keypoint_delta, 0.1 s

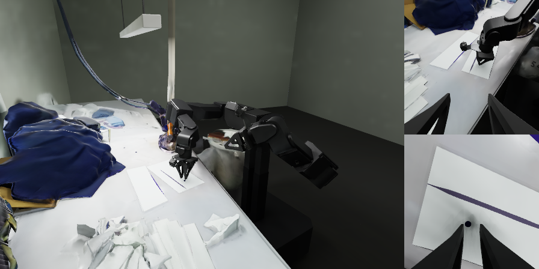R -82 560 985, -8 99 -13, -87 0 49, 20. L 102 334 820, -74 51 44, 52 0 86, 50. Base. Camera 585, 0 34 94, 100 0 0

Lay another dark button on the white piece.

R499481499502499495494498500 L500500500502500504498500496 B500500500
